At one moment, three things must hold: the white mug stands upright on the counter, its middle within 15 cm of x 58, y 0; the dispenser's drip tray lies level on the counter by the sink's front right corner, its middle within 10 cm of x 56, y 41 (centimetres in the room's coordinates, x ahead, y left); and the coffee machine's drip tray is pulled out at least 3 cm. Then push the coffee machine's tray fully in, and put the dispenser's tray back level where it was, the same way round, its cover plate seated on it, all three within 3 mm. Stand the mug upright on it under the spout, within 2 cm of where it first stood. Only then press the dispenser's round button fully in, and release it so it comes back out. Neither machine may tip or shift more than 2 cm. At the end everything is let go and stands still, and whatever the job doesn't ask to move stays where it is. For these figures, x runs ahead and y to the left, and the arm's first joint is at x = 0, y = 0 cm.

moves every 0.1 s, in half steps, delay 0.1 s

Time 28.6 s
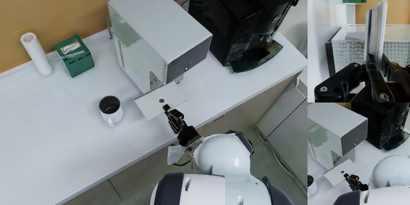C560 R508721372444505583500400506011e527610268

R452462435507506496490
R463462443507504496490
R473464449507504496490
R480466454507504496490
R484468457507504496490
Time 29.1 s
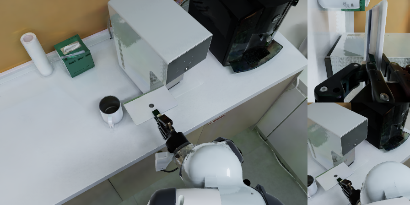C560 R499720366446505584500400506011e525608263

R485470458507504496490
R486470460506504494490
R488470461506504494490
R488470461506502494490
R492470463507502496490
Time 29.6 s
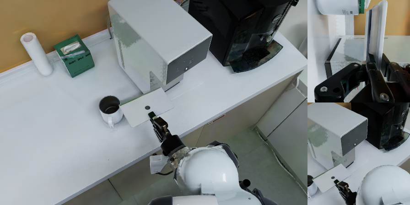C560 R496719363447505585500400506011e524606261

R497472468507502496490
R502474470507502496490
R504474473507502496490
R504474473507502496490
R505474475507502496490
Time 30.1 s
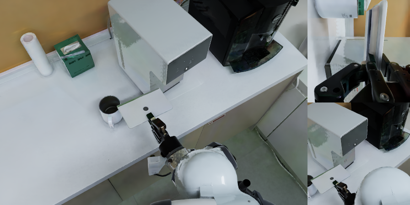C560 R494719362447505585500400506011e523606259

R503474476507502496490
R504476482505502497490
R504482491
R504490498
R504498503
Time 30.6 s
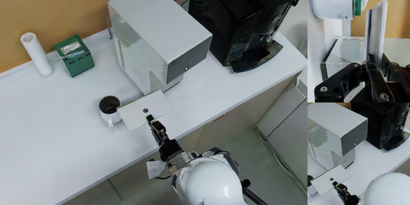C560 R495715359448504585499400503011e524604255

R503506505
R503508505
R503508505
R503508505
R501508506
R500506504
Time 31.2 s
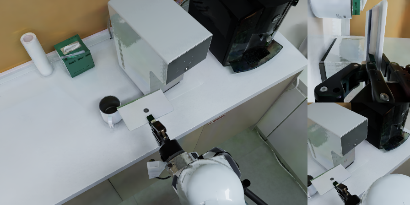C560 R495715358448504585498400503011e524603254

R498506505
R498506505
R498506505
R498504505
R499502503
hold
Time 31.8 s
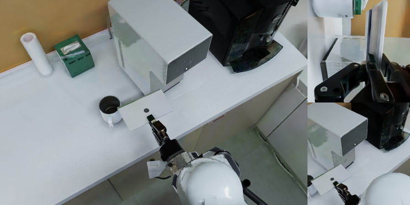C560 R495716359448504585498400504011e524604255

hold
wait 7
R470498486501488502490
R443500474501478502490
R419500462501470502490
R405500457501466502490
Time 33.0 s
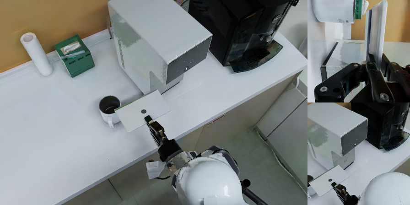C560 R491716358444504583497400503011e524604255

R401502455499464503490
R427502464497474504490
R428502466497474504490
R423502466497472504490
R411502461497468504490
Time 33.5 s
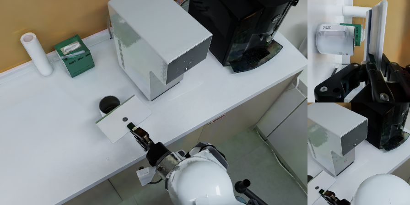C560 R477717350430505571495400502011e522604255

R428502470496474505490
R426502467496474505490
R424502463496476505490
R416502456496474505490
R431502464496480505490
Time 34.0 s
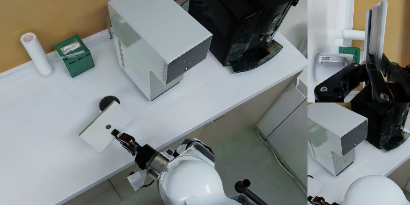C560 R463717344420505559495400502011e520604255

R431500459495482503490
R429498456495484503490
R421498449496482502490
R437498458496488500490
R437498458496490500490
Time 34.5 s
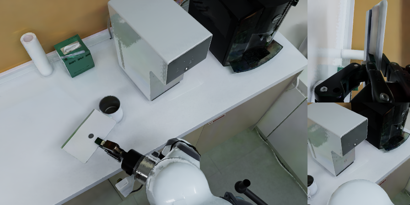C560 R449717335413505549495400501011e517604255

R436500457495492498490
R428502450495492496490
R442502458495494496490
R437504458497492495490
R436506459497490495490
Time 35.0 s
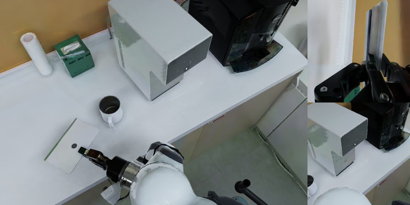C560 R437718327410506542495400503011e513604254

R426510458499490494490
R438508469499492494490
R435516471499492494490
R429524472500490491490
R419532471500488491490
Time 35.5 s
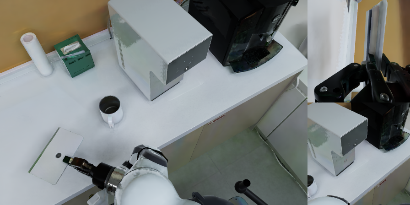C560 R425718319407508536493400504011e510605253

R431530477500490491490
R429534477498490492490
R427536477498490492490
R418538473500488491490
R432532479500490491490
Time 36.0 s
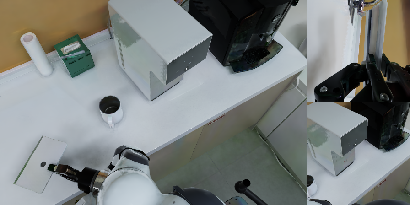C560 R412722313405511528490401504011e505607255

R427534477500490491490
R424536477500490491490
R415538472500488491490
R430532478501490493490
R428540479499490489490
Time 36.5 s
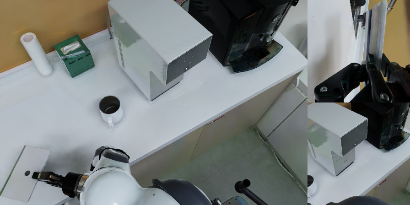C560 R399725307403514519486401503011e500610257

R427546477500490487490
R423548475499488485490
R438562481497492477490
R459572490497494472490
R477562499496498475490
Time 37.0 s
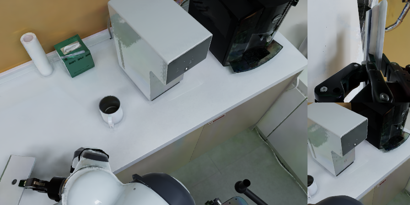C560 R388732302403523512478403503011e494613260

R488550504498500483490
R493544504498500488490
R495538503498500488514
R496534502497500486500
R496530502497500481513
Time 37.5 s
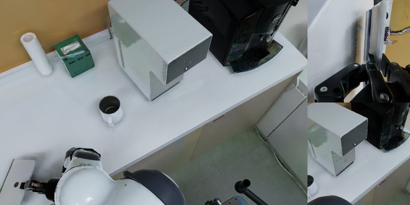C560 R386740302406531511469405504015e490616262

R500530500497500477505
R501530497496500475500
R503528496495500473500
R504524495495500478500
R504524495493500479500
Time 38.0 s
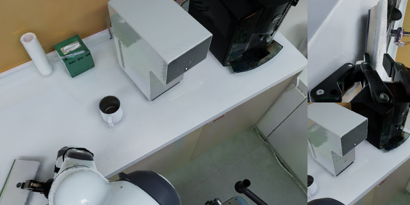C560 R387744303410542511458409504024e489616261

R507524496492500477500
R507522496493500479500
R503514496494500485500
R500510496495500491500
R502510495494500494500
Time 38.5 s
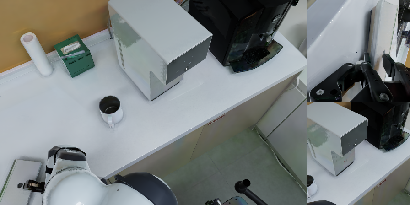C560 R387747302414550511450414505024e488616260

R503510496494500494500
R503510496494500494500
R503508496497500495500
R503508496
R503508496
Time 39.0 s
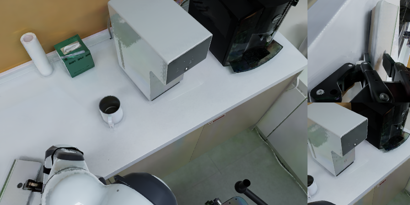C560 R387747302415552510448415506024e488616260

R503508496
R503508496
R503508496
R503508496
R503508496
R520498494499500498505
R536488495499500498505
R564478498
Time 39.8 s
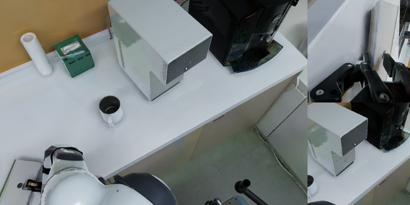C560 R387747302415552510448415506028e488616260

R590468504
R598462509
R604458522501510502500
R601452533501516506500
R599448538502520508500
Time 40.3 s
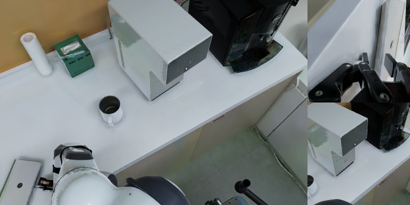C560 R398747304418556509444417507029e493613258

R572448530503516510500
R568446534502518512505
R569446541503520514505
R578448549503524514500
R565450542503520514500
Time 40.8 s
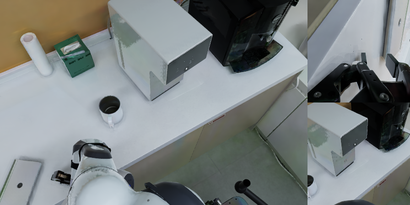C560 R414745311421558518443419513034e499609255

R566450544505522513500
R569450545505524513500
R577450552505526513500
R565452542505522513500
R567452546505522513500
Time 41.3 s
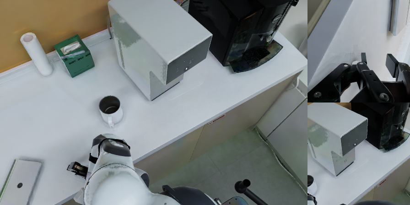C560 R427744319423558527445419520034e504607254

R570454547505524513500
R577454552506526515500
R564456543507522514500
R568456543507522514505
R571458544507522512505
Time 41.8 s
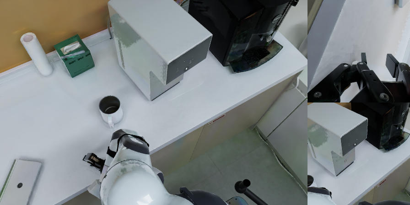C560 R440743327427558536448419526035e508606254

R579458551508524511500
R564458543508522511500
R566458544509522513500
R569458545509522513500
R578460549509524513500
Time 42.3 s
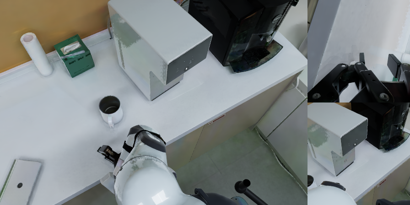C560 R453743335432558544451419532039e511605254

R565460542508520511500
R566460544508520511500
R567460546508522511500
R576460550508524511500
R564460543508520511500
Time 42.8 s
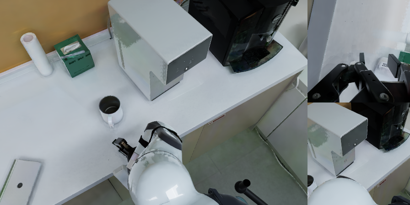C560 R466742342438558552455419537039e514605255

R565460547508520511500
R567462550508520511500
R576462557510520511500
R561462551510516511500
R564466552510516511500
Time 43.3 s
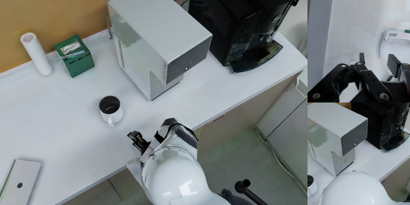C560 R480742349444558559459419542039e516605256

R565470554508516511500
R575472560507516510500
R562476553507512510500
R566478556507512510500
R567480558507514510500
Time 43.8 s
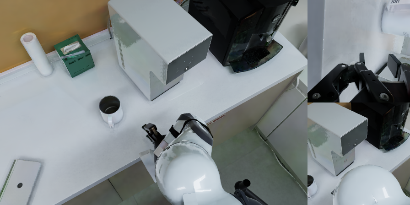C560 R493740357449557564464418544039e519605257

R576482562507516510500
R560482554509512509500
R563482555508512507500
R567482558508512507500
R577480564506514508500
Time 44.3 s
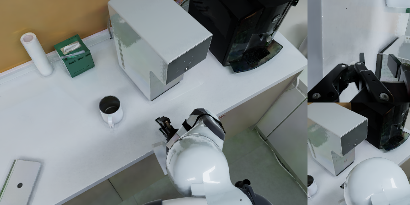C560 R505740364455557569467418547039e521607261

R563480555506512508500
R568480557508512507500
R569480558508512507500
R578480563508514507500
R565480554508512507500
